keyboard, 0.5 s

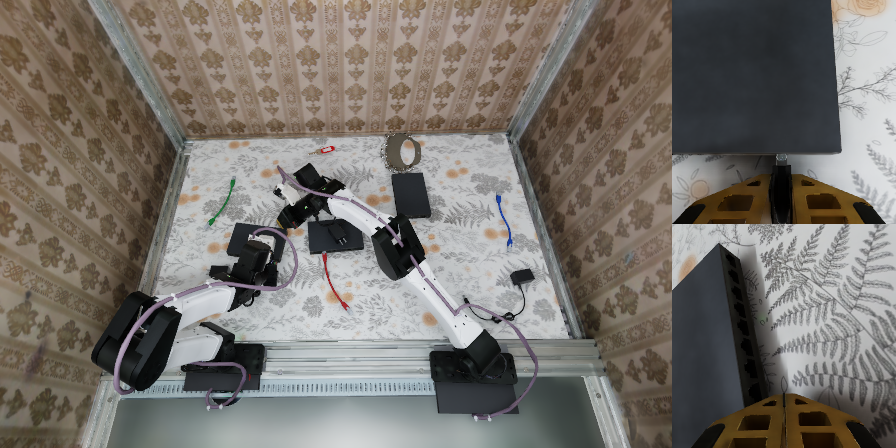R -193 955 563, -77 64 -8, 37 54 76, 0. L -219 953 423, 9 78 62, 99 1 -15, 9. Camera 975, -2 86 50, 100 3 0

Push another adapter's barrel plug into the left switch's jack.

R> d1 L> d3 r3 w5 i1 x9
